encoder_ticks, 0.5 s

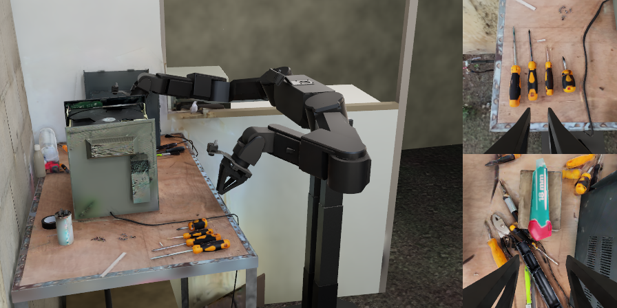R joints -64 60 50 -78 -69 -15 75, 663 -471 160, 49 -4 -87, -6 -100 1, 51. L joints 74 -73 -76 139 81 63 -61, 479 305 157, 57 -2 -82, -3 -100 0, 19. Torso joints 20. Base. Camera 847 1682 783, -26 -90 -34, -96 28 0
1317,2726,2613,1159,1260,1879,2903,51,2890,1222,1179,3624,2968,2769,1356,19,20,0,0,2048

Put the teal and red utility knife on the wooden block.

done
